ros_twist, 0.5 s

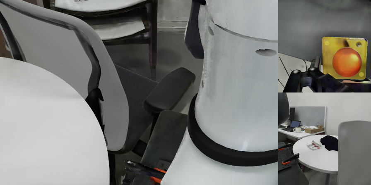R 292 -15 102, -23 -7 -97, -27 96 -1, 88. Camera -264 48 795, 63 22 -75, 33 -95 0

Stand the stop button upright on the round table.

twist: {linear: {x: 0.000, y: -0.001, z: 0.000}, angular: {x: 0.00, y: 0.00, z: 0.00}}
gripper: {position: 0.088}
